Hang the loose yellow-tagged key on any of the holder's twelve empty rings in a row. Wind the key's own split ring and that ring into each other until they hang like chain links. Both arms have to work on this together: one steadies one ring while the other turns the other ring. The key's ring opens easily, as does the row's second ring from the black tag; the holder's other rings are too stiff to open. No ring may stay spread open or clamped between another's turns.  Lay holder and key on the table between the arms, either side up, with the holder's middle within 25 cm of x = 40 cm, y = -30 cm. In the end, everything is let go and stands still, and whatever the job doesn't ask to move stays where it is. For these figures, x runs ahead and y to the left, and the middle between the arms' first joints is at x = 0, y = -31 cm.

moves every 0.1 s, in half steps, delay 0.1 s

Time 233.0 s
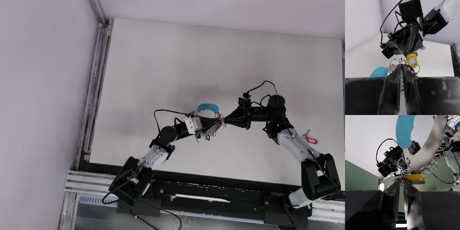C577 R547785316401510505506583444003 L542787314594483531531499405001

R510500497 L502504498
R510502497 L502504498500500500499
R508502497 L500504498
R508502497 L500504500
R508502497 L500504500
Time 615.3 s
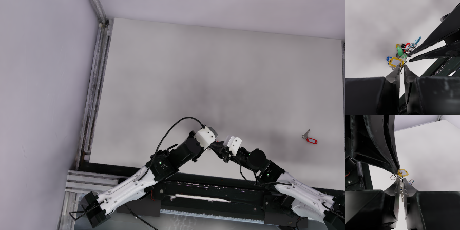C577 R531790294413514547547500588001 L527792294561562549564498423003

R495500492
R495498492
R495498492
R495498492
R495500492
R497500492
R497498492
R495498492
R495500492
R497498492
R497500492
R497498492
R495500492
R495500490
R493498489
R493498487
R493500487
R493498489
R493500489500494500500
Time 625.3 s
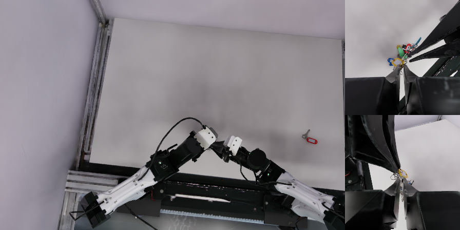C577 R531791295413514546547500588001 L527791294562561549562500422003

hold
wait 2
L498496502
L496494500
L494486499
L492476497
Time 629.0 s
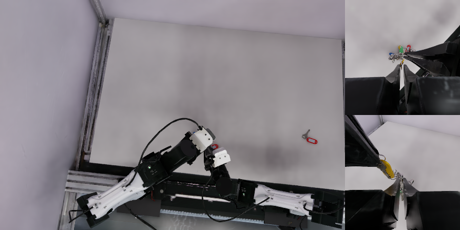C577 R527786294469511594595501531001 L522773290562561549561501421003

R514530503497524492500
R516530500497518492500
R516530500497512490500
R512528501497510490500
R510526499499508490500
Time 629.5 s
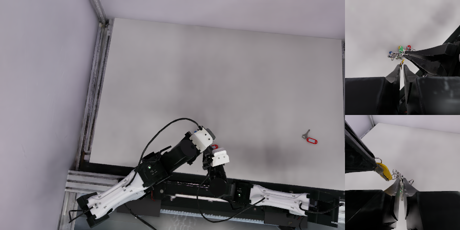C577 R528787294476512596597502524001 L522773290562561549561501421003

R510526499499506490500
R508526499499506490500
R506522499499504492500
R506516499499502494500
R504510500
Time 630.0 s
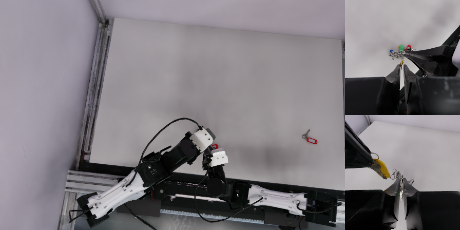C577 R529789294479512597598499521001 L522774290562561549561501421003

R504506500
R504506500
R504506500
R502506500
R502506500
R502506500
R502506500
R502504500
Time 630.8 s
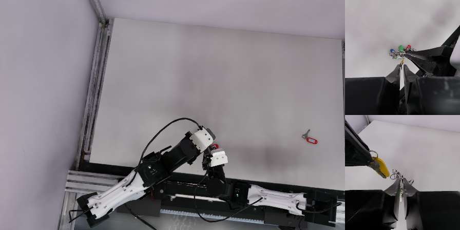C577 R529790294480513597598498521001 L522773291562561549561501421003

hold
hold
hold
hold
R500500500500494500500
R500500500500486500500
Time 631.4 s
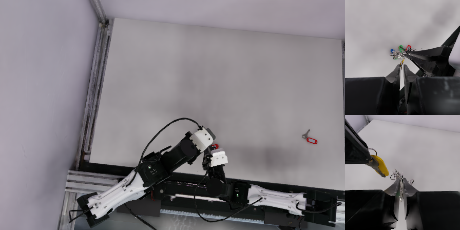C577 R529790294480513597598498521001 L522773291562561549561501421003

R500500500500478500500
R498500496498472498500
R496500500498468498500
R494500503498464498500
R494500501500460498500
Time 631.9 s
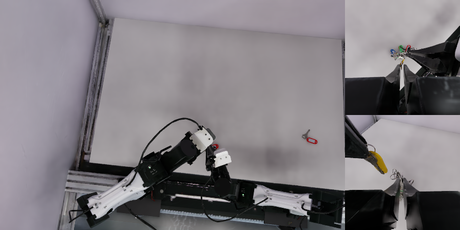C577 R530790293469513594595499531001 L522773291562561549561501421003

R494500501500456498500
R492500499500454498500
R490494499500452498500
R488496497502450498500
R487496495502448498500
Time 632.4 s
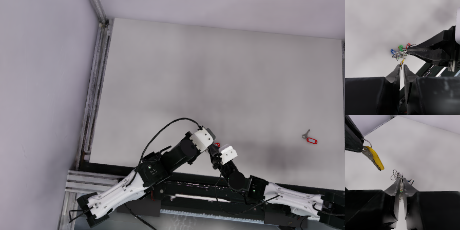C577 R532791295447514584584499554001 L522773291562561549561501421003

R487496493502448500500
R487496491502446500500
R485496490502446500500
R485496488502446500500
R486496485502446500500
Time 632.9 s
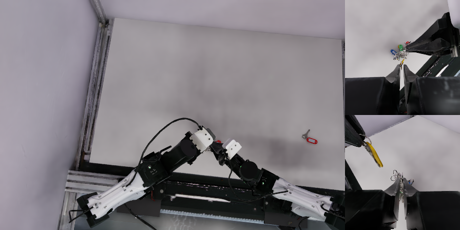C577 R532791296429514569570500571001 L522773291562561549562501421003

R488496485504448500500
R490496483504450500500
R490494483504452500500
R490494483502454502500
R488494485502456502500
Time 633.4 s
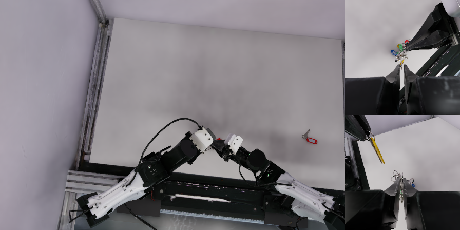C577 R532791296414514549549501587001 L522773291562561549561501421003

R486494485502460502500
R485494488502462502500
R487494489502472500500
R487492493500480500500
R489492495500486500500
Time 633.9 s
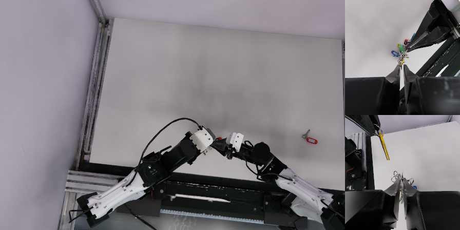C577 R532791295407513535536500593001 L522773291562561549561501421003

R490492497500490500500
R492492501498492500500
R492490501498494500500
R494490501
R496490500
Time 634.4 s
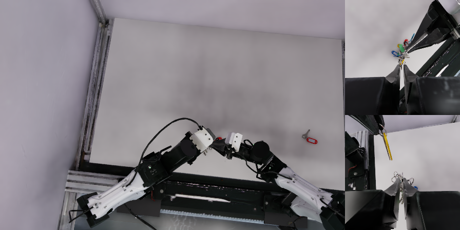C577 R531791295406515532532501595001 L522774291562561549561501421003

R498490500
R498490500
R498490502
R498490502
R498490502
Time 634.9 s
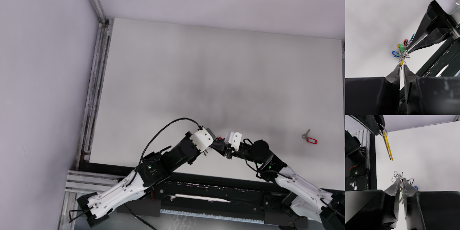C577 R531791294406515530531501595001 L522774291562561549561501421003

R498492502
R498492502
R498492502
R498492502
R498492502
R498492502
R498492502
R498492502
R498492502
R498494502
R498494502
hold
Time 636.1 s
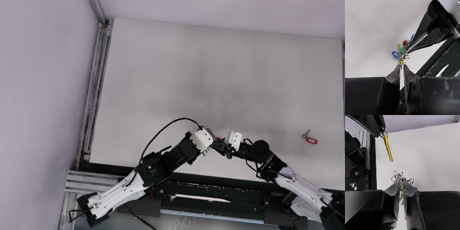C577 R531791295406514530531501595001 L522774291562561549561501421003

hold
hold
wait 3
R500500500500504500500 L496502504502502502497
R500500500500508500500 L495502509506502501497
R500500498500514500500 L491504513510504503497
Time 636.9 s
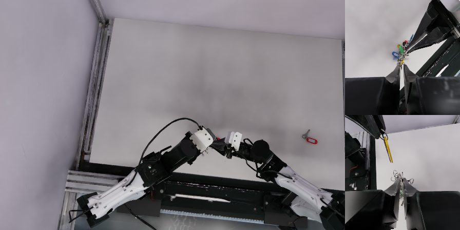C577 R531790295406514531532501595001 L522774291562561549561501421003

R502500498500518500500 L490504517515506505497
R502502496500520500500 L490506521521508504497
R506500495500522500500 L492508521524510503497
R510502497500522500500 L498514520526510503497
R512502497498520500500 L500516522528510503497
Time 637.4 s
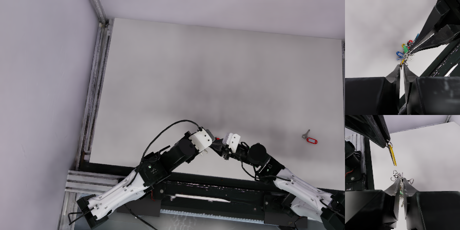C577 R529790295410514540541499591001 L520779293561560552558510419003

R514508497498516500500 L506516521530510503497
R514510495498510500500 L508518521532510503497
R513512493498506498500 L512516517535508504497
R513514491 L515514512534508502497
R513512491 L519512508534508502497
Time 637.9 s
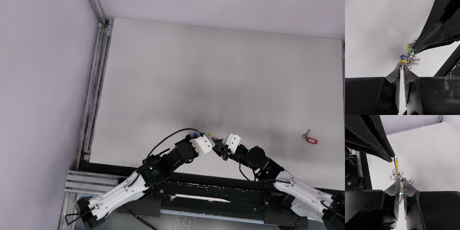C577 R530789296412513546546499589001 L521786295562555555553522418003

R511510489 L517512506532506503497
R505504493 L509506507524502503497
R502500496 L507504505519502504497
L504502504515500505497
L506504499513500505497
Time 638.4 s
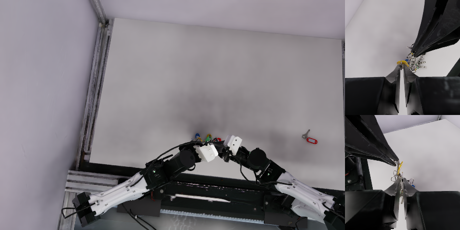C577 R531790295413514546547500588001 L524789295565547560549534420003

L508508495511500505497
L508508495506500503497
L504508498504498504497
L502506498
L502504498
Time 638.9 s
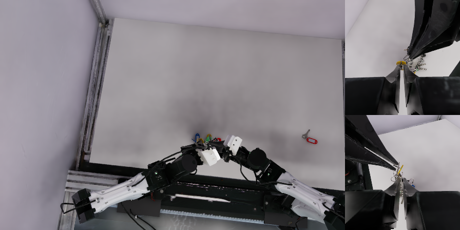C577 R531790295413514546547500588001 L526790294566545561548537421003

L502504498
hold
L498504502
L496504502
L496504502
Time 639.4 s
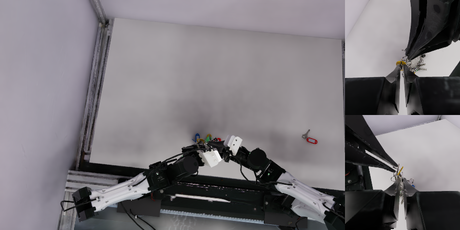C577 R531790295413514546547500588001 L527790293565545561548538421003

L496506502
L496506500
L498506500
hold
hold
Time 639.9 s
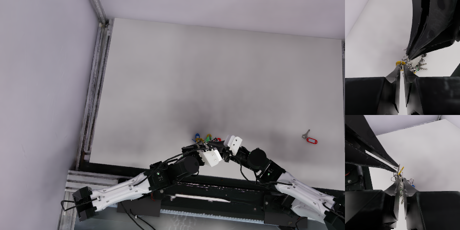C577 R531790295413514546547500588001 L527791294564545562548539422003

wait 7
L500496500
L500496500
L500496500
L500496500
L500496500
L500496500
L500496500
L500496500
L500496500
hold
hold
hold
hold
L504498500
L504498500
L506496499
L506496497
L508496497
L508496499
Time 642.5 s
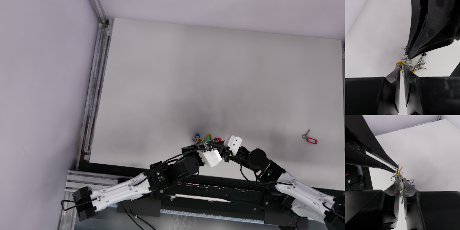C577 R531790295413514546547500588001 L527791293564546561548539421003

L506496501
L504494504
L504492504
L502492504
L502492504
L502492504
L502492504
